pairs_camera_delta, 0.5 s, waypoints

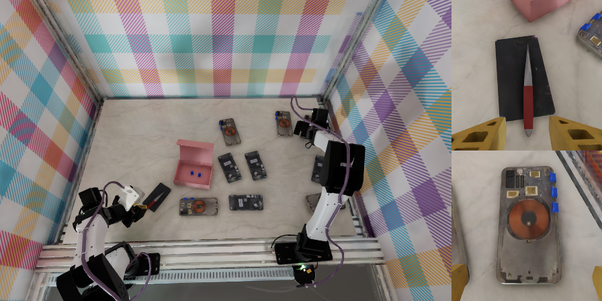R 386 -86 1116, 23 -14 96, 94 30 -18, 92. L -317 202 921, 45 -8 89, 76 56 -33, 31. Camera 965, 2 -52 -86

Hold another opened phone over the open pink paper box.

R: position x=+1 y=-9 z=+10 rotation rx=+2.2 ry=-0.7 rz=-0.6 grip=+1 | L: position x=+0 y=+0 z=+0 grip=+1
